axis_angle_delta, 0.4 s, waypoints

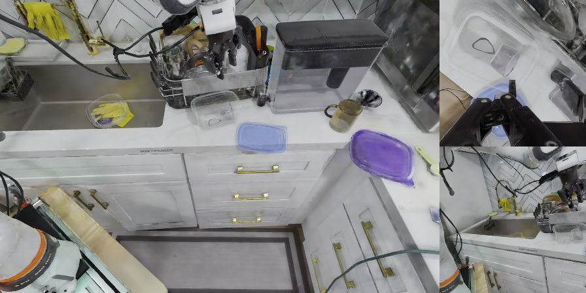R 640 -124 183, 21 -4 -98, 98 -4 21, 55. Camera 163 -448 569, 49 36 -79, 59 -81 0

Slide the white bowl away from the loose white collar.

position: 3.7 -0.3 2.1; rotation: -0.38 -0.02 0.92 30.9; gripper: 5.7
